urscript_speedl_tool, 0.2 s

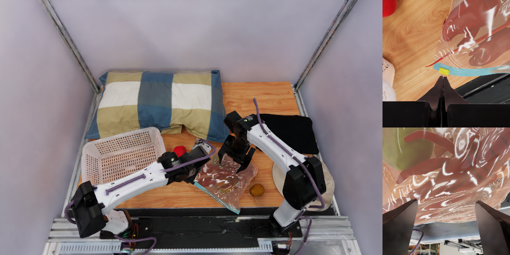R 155 865 319, -8 99 -10, 85 1 -53, 73. L -13 843 272, 22 90 38, 84 2 -54, 0. Camera 985, -1 87 50, 100 1 0

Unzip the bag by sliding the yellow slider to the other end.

speedl(in_tool([0.003, 0.010, 0.034, -0.13, -0.02, -0.01]), a=5) # right
rq_move(52) # right
speedl(in_tool([-0.019, -0.001, 0.015, 0.00, 0.01, -0.01]), a=5) # left
rq_move(255) # left
